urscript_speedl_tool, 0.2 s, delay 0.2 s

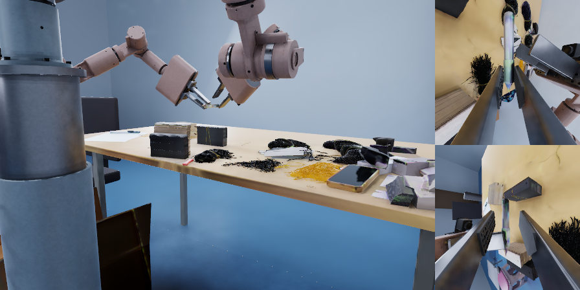R 7 29 1064, -41 57 71, 51 79 -34, 35. L -45 41 1054, 76 60 -26, 54 -80 -27, 15. Camera 216, 0 18 98, 100 0 0

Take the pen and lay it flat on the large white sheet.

speedl(in_tool([0.029, 0.207, -0.181, -0.80, -0.27, -0.21]), a=5) # right
rq_move(92) # right
speedl(in_tool([0.053, -0.132, -0.214, 0.51, -0.02, 0.23]), a=5) # left
rq_move(226) # left
